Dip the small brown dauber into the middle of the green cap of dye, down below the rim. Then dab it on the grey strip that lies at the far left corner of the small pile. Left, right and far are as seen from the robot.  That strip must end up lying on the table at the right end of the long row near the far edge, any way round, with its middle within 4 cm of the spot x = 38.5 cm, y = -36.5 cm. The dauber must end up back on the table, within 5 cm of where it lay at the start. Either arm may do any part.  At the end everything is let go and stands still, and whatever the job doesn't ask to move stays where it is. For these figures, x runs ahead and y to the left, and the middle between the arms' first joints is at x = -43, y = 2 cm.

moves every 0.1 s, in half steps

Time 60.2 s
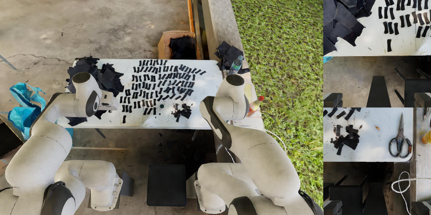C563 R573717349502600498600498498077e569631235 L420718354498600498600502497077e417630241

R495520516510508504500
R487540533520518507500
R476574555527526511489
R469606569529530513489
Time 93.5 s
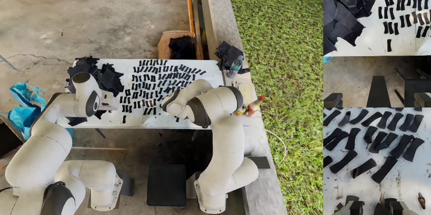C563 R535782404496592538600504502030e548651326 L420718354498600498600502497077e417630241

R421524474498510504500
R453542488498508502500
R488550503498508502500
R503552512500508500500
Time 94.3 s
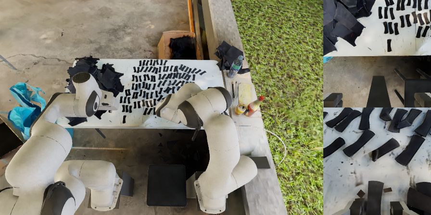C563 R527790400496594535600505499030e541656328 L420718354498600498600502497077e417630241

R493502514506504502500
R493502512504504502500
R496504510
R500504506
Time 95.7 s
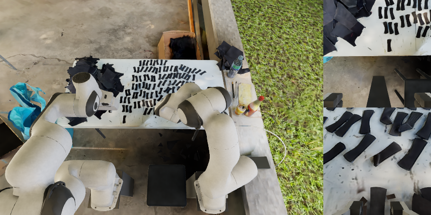C563 R526791402496593537600506497030e541657329 L420718354498600498600502497077e417630241

R500500498
R500504498
R502506498
R500508500
R502512500
R500516500
R500518500
R500520502
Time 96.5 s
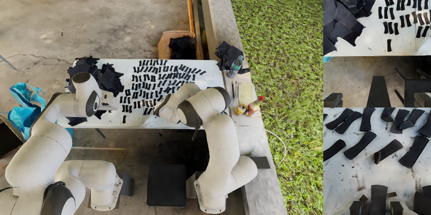C563 R526791401496593537600505498030e541658329 L420718354498600498600502497077e417630241

R502522502
R500500500
hold
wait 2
R500500500500500500495
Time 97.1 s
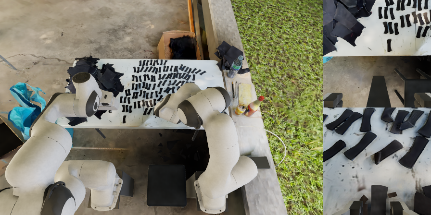C563 R526791401496593538600505497029e541658329 L420718354498600498600502497077e417630241

R500500500500500500495
R500500500500500500494
R502502498500500500494
R502502498500500500494
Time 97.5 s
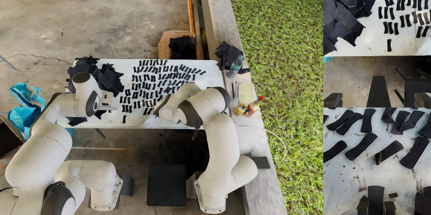C563 R526791402496592538600505498017e541658329 L420718354498600498600502497077e417630241

R502502498500500500494
R502502498500500500495
R502502498500500500495
R502502498500500500507
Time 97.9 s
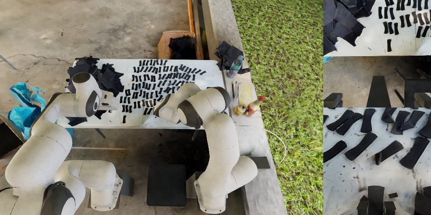C563 R526791402496592538600505498017e541658329 L420718354498600498600502497077e417630241

hold
hold
hold
R504482502
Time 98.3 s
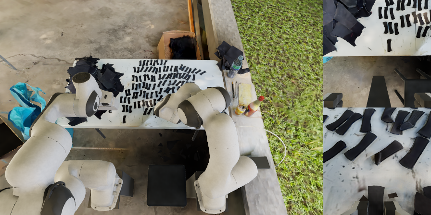C563 R526791402496593538600505497017e541658329 L420718354498600498600502497077e417630241

R506464504
R523440523
R540416538
R561422565
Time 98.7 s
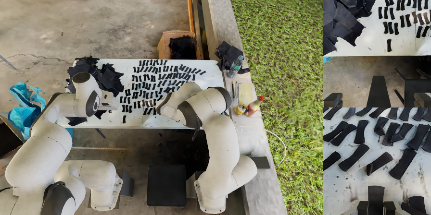C563 R530786406498592539600504496017e542655328 L420718354498600498600502497077e417630241

R580434586
R593458602
R599478614
R600490622496500502500
